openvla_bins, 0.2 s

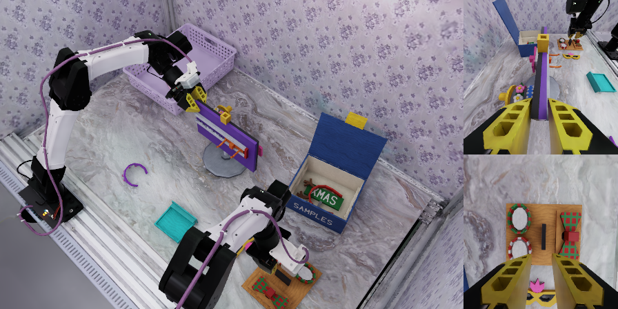R 112 274 1008, 29 74 61, -65 62 -43, 27. L -95 -142 1169, 66 75 9, -64 62 -45, 19. Camera 1057, -1 -57 -82

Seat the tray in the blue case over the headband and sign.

128 128 129 128 126 127 77 128 128 128 128 128 128 52
